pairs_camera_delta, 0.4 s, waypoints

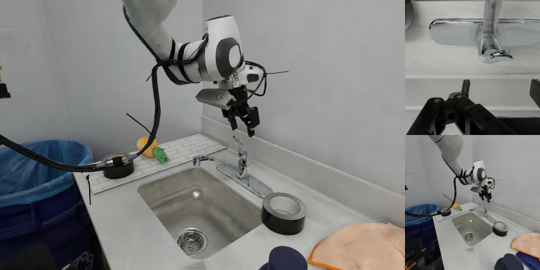R 132 -12 757, 26 81 52, -58 -29 76, 74. Camera 455, -1 -93 -37

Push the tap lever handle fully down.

grip=-55
